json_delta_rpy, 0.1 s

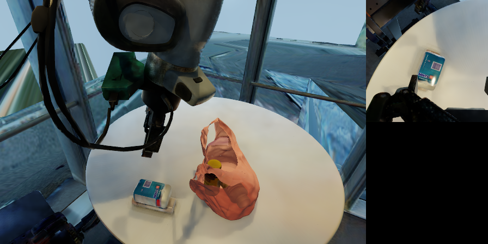R 401 -71 226, -12 31 -94, 67 73 15, 88. Camera 163 -389 525, 64 56 -53, 67 -75 1

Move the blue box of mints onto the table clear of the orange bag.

{"arm": {"position": {"x": 4.1, "y": -8.8, "z": -15.7}, "rotation": {"roll": -0.3, "pitch": 2.5, "yaw": -4.9}}}
